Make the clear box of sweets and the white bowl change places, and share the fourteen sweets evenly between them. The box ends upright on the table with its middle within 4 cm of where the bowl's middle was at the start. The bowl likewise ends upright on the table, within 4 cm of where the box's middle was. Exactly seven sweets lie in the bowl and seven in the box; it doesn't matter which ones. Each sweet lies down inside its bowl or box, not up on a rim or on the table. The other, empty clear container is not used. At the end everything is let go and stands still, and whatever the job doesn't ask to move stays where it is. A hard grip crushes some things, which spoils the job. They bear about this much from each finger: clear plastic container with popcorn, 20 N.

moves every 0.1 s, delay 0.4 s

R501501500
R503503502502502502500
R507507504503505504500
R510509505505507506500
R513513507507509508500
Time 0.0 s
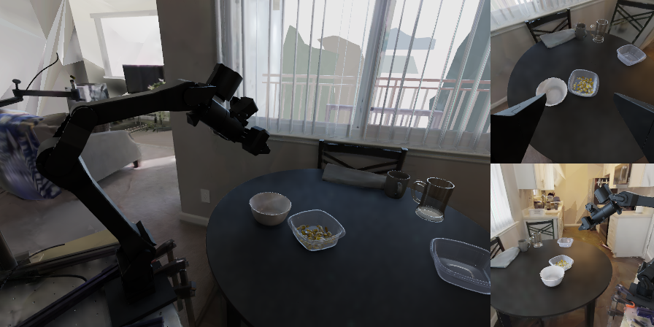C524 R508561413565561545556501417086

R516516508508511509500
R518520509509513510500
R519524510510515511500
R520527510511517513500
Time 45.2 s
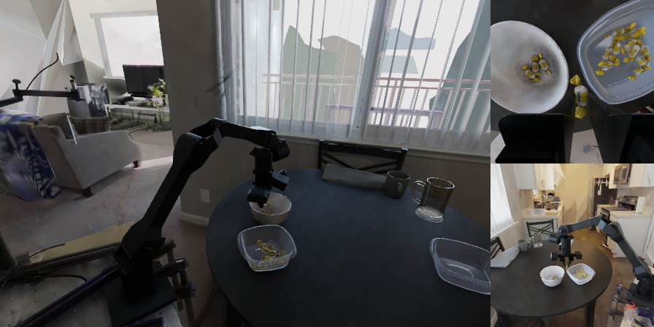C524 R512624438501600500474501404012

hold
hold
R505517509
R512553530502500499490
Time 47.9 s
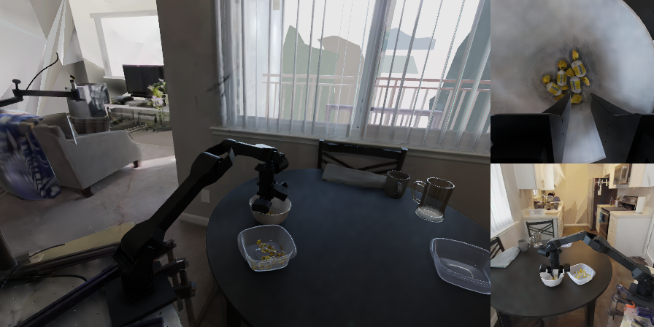C524 R518643455503600503469504405023

R499495498
hold
hold
hold
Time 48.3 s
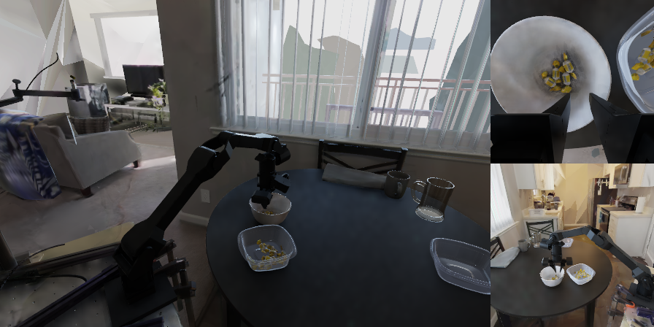C524 R517633451503600502470502405023

hold
R501501497
R501500491
R502501482
R503501473
R501502466499501501500
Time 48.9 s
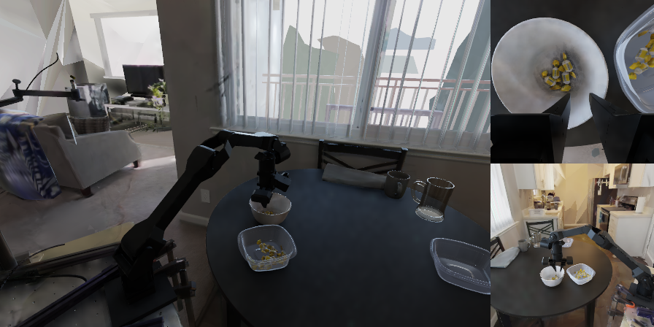C524 R517633451503600502470502405023

R498502461
R495503457
R491505456
R488507457499500500500
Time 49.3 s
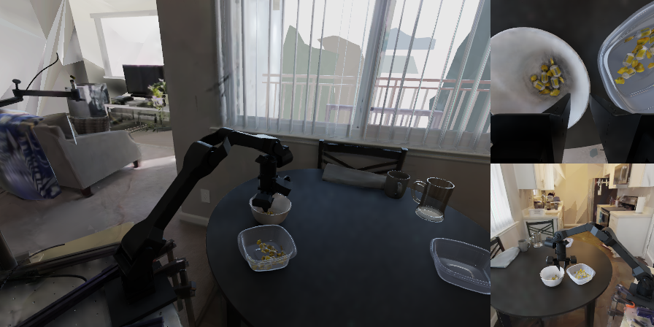C524 R518633443502600501470502405023

R487506461
R486506467
R490504475500500500500
R493503485
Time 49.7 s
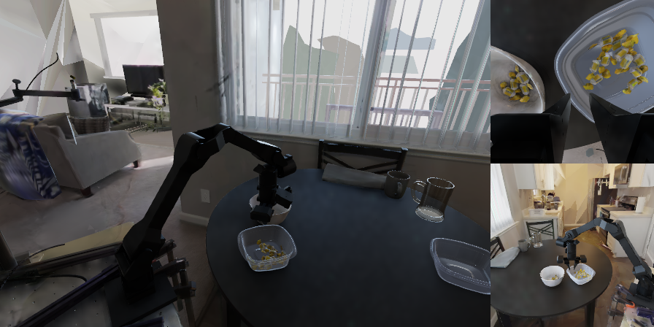C524 R515634426502600501469501405023

R497501494
hold
hold
hold
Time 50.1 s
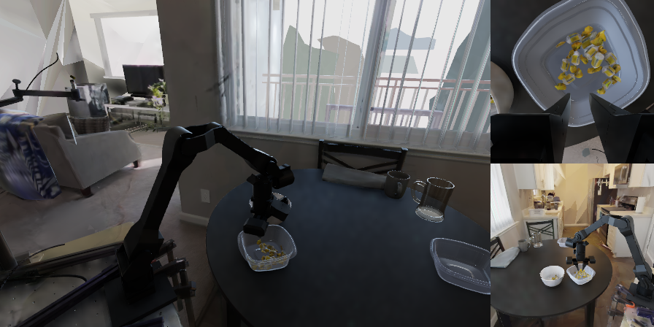C524 R511636414501600500469501405023

hold
R504503502501503500500
R508507504502507500500
R510510505503509499500
R507507505503506499500
R507508505502506499500
